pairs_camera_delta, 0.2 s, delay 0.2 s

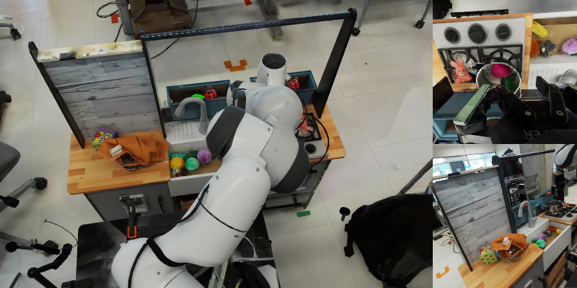R 178 -103 1363, 4 41 91, -99 10 -1, 63. Camera 1271, 0 -54 -84

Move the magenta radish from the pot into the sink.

position x=+41 y=-7 z=+37 rotation rx=+1.0 ry=-3.8 rz=-0.3 grip=+1
